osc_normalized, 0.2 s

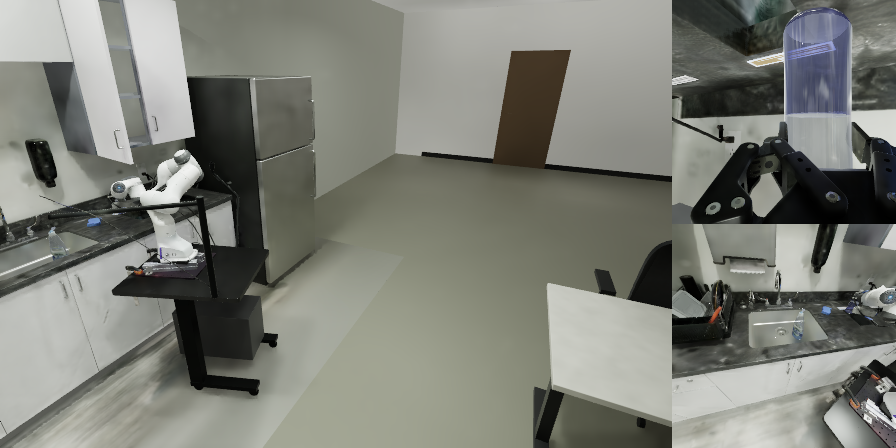R 545 -396 153, 58 -69 -44, 77 64 0, 62. Camera -1179 1818 972, 10 -91 -39, -99 -11 0

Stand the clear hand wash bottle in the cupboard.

[0.000, 0.000, 0.000, 0.000, 0.000, 0.000, 0.49]
